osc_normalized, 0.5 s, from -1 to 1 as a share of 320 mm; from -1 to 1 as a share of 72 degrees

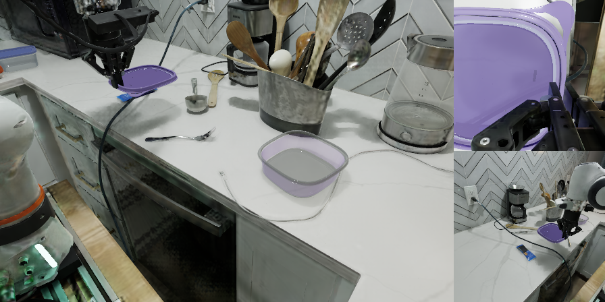R 314 136 129, 1 -1 -100, -100 -7 -1, 11. Camera 33 -603 430, 54 61 -58, 74 -67 -2

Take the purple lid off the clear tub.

[-0.042, 0.465, 0.000, 0.001, 0.006, 0.021, 0.99]
